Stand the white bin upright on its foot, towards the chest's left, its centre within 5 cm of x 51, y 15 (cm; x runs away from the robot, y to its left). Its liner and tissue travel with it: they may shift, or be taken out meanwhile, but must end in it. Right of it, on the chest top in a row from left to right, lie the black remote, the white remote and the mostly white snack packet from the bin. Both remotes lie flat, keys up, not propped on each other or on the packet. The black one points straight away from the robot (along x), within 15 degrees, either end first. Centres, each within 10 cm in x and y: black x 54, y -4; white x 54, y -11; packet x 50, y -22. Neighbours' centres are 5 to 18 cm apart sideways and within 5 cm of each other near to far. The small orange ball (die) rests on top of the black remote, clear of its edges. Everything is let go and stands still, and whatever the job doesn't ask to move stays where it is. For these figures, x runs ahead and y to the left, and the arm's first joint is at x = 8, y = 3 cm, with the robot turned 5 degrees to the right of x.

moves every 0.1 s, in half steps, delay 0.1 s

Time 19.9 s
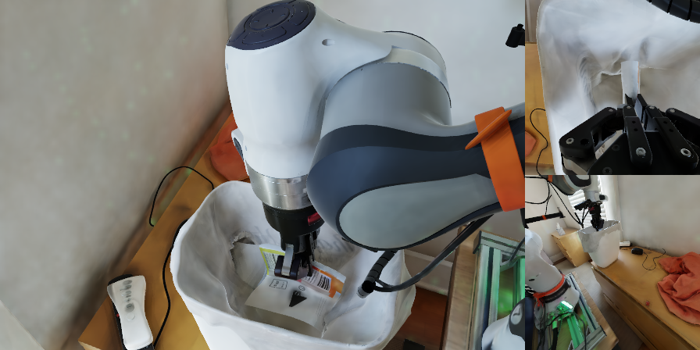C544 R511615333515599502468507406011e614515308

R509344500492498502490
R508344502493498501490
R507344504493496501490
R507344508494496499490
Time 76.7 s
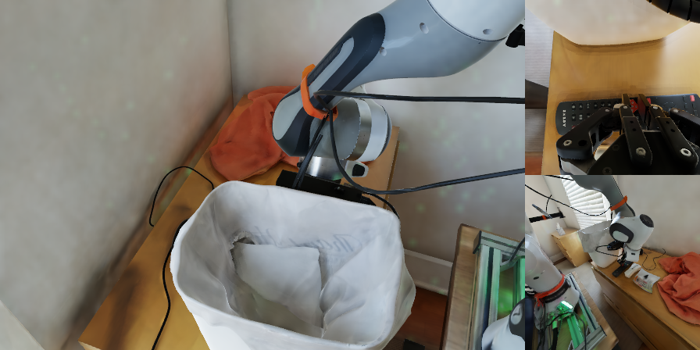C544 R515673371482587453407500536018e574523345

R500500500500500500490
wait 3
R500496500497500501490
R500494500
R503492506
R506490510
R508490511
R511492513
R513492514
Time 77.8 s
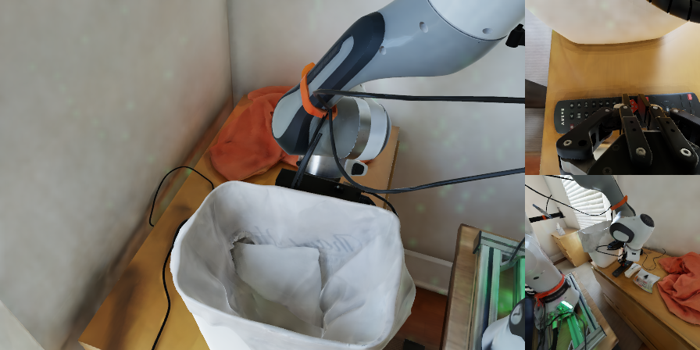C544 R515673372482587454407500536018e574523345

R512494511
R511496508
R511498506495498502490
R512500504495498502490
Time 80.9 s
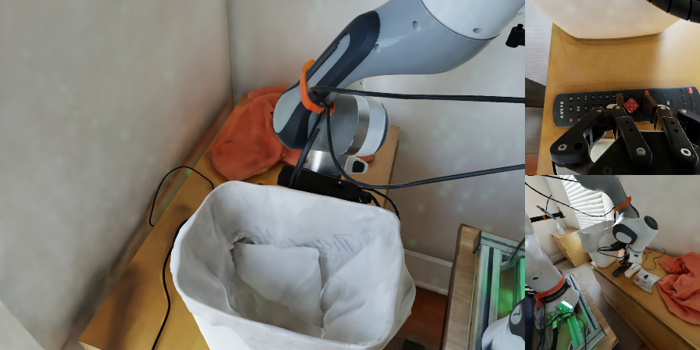C544 R516673375481586452406499535034e575523346

R517370527
R520342534
R524328536
R521370520
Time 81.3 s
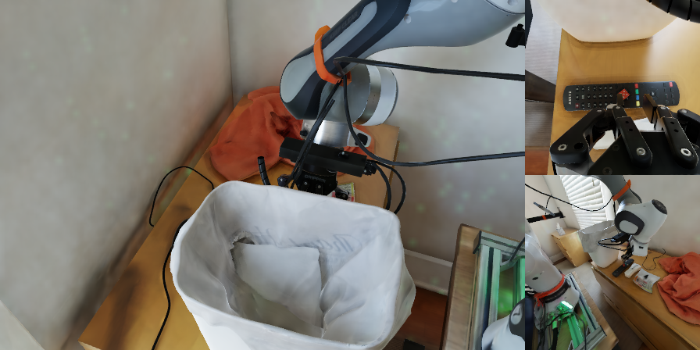C544 R517656381482586452406499535034e583519344

R518418505
R514462491
R515488485
R512498486
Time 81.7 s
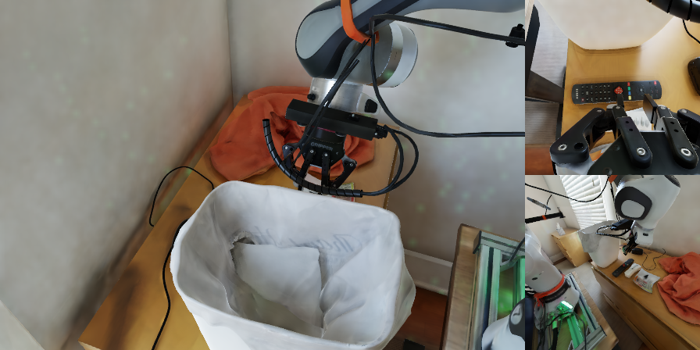C544 R518646383481586452407499536034e591516341

R508498489
R502494492
R498492495
R496494498
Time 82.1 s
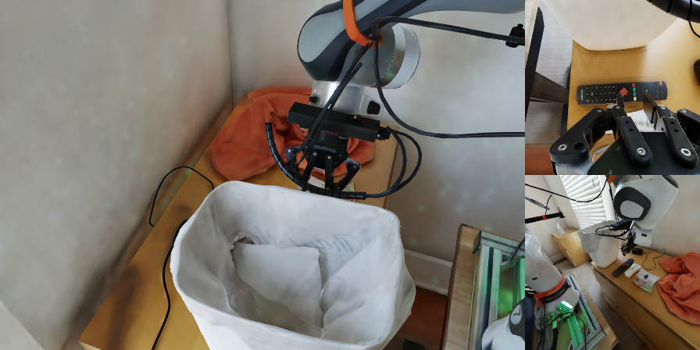C544 R519646382482586452407500536034e592516340

hold
hold
hold
hold
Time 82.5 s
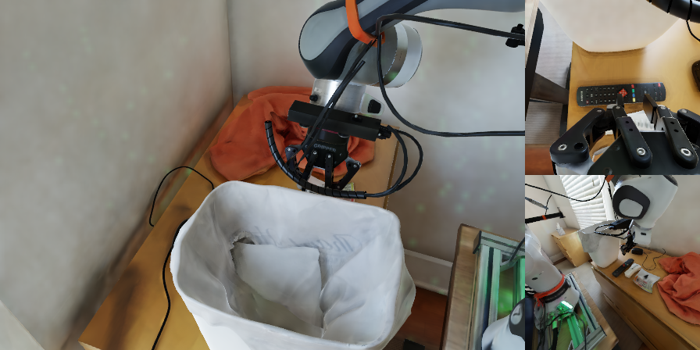C544 R519646382481586452407500536034e593516340

hold
hold
hold
hold
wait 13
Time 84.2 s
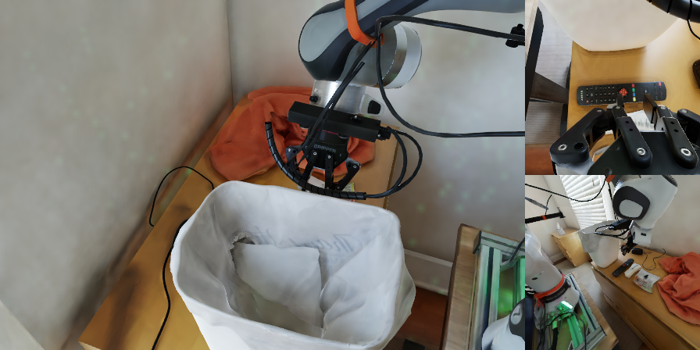C544 R519646382481586452407500536034e593516340

hold
hold
hold
hold
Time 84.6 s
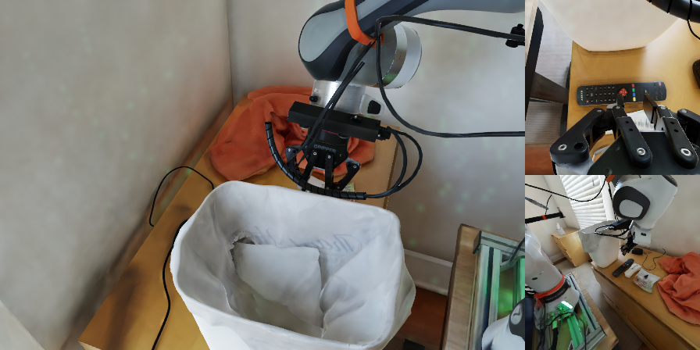C544 R519646382481586452407500536034e593516340

hold
hold
hold
hold
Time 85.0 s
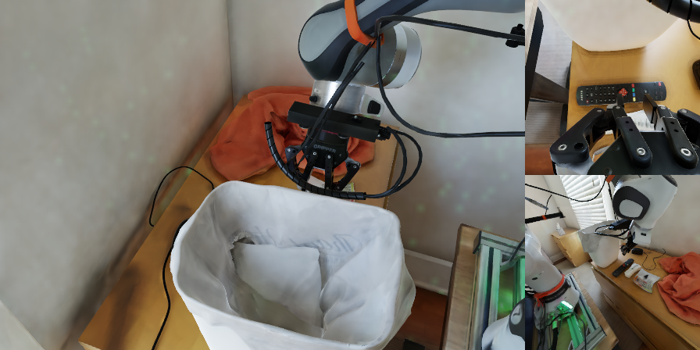C544 R519646382481586452407500536034e593516340

done
